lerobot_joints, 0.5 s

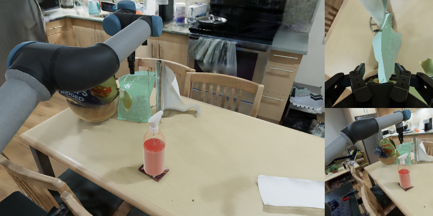R joints -169 -22 18 -90 -90 66, 860 306 259, 7 2 -100, -82 -57 -7, 62. Camera 2 -348 719, 73 41 -54, 50 -87 1
{"j1.pos": -169.0, "j2.pos": -21.8, "j3.pos": 18.1, "j4.pos": -90.3, "j5.pos": -89.7, "j6.pos": 66.2, "grip.pos": 73}

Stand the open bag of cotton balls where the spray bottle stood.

{"j1.pos": -169.2, "j2.pos": -18.4, "j3.pos": 16.1, "j4.pos": -88.3, "j5.pos": -89.8, "j6.pos": 67.1, "grip.pos": 73}
